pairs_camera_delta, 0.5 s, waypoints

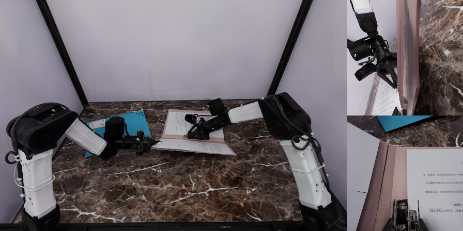R 83 95 884, -78 41 47, 12 -63 76, 28. L -64 116 748, 98 6 21, -7 100 1, 8. Camera 657, -2 -77 -64

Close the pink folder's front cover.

R: position x=+5 y=+15 z=-33 rotation rx=-0.6 ry=-0.1 rz=+0.0 grip=-12 | L: position x=+5 y=+22 z=-27 rotation rx=+0.4 ry=+0.6 rz=+0.1 grip=-8
